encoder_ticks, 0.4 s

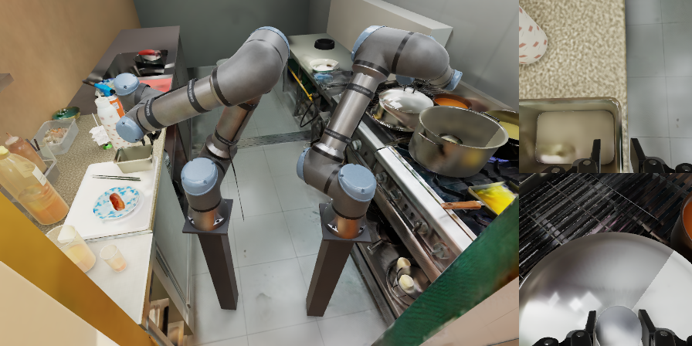R joints 49 -54 79 -147 -84 -9, 734 -665 176, 46 -26 -85, -50 -87 0, 41. L joints -9 -64 -142 -51 76 65, 245 538 158, 27 18 -95, 26 -96 -11, 29. Camera -593 0 800, 72 7 -69, 7 -100 -2
2609,1431,2951,381,1089,1942,41,1946,1323,434,1465,2917,2790,29

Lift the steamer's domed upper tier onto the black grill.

2609,1438,2956,373,1089,1942,1,1946,1323,434,1465,2917,2790,30
